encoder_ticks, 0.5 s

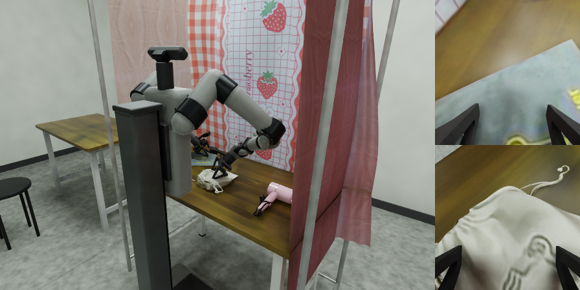R joints -40 41 -73 -99 -2 -10 -62, 270 16 64, -46 51 -73, 73 68 2, 90. L joints -27 44 -34 -57 21 -14 -58, 509 264 34, 29 -70 -65, -92 -39 1, 63. Camera -639 -755 651, 73 60 -34, 64 -77 0
1597,2515,1223,925,2030,1936,1341,90,1741,2546,1658,1396,2281,1893,1389,63

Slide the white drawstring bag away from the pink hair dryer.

1605,2499,1185,895,2008,1978,1359,90,1741,2546,1658,1396,2281,1893,1389,63
